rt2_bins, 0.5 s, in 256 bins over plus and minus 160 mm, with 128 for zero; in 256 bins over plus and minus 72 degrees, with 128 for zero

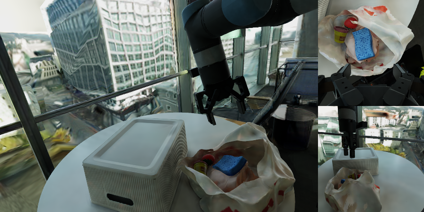R 441 47 278, -24 -14 -96, -43 -87 23, 79. Camera 169 431 491, 80 -49 -34, -55 -83 -11

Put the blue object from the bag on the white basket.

0 133 130 63 127 136 135 18
